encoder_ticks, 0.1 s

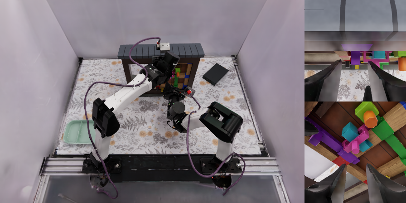R joints 50 106 40 80 56 32, 381 -55 188, 98 -12 14, 1 -73 -69, 29. L joints -47 115 117 -40 -39 -28, 428 -11 263, 87 -1 -49, 0 -100 2, 40. Camera -179 23 949, 51 2 -86, 0 -100 -2
2617,3256,2508,2961,2685,2412,29,1511,3360,3380,1588,1601,1732,40

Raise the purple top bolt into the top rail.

2617,3256,2508,2961,2685,2412,28,1515,3367,3357,1615,1609,1745,40
